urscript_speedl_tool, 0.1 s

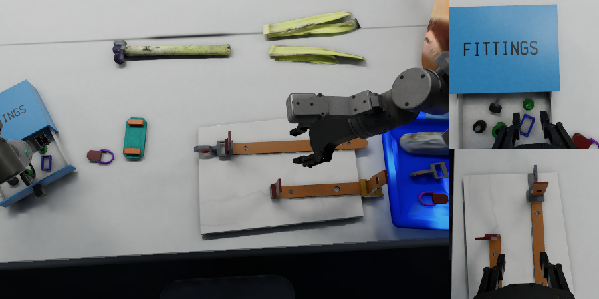R 141 700 213, -55 84 -4, -5 1 100, 49. L -408 784 236, -23 90 36, 84 -1 54, 29. Camera 850, 0 96 28, 100 0 0

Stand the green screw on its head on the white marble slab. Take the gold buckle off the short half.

speedl(in_tool([-0.066, -0.047, -0.109, 0.00, 0.00, 0.00]), a=5) # right
rq_move(81) # right
speedl(in_tool([-0.003, -0.005, 0.002, 0.00, 0.00, 0.00]), a=5) # left
rq_move(149) # left
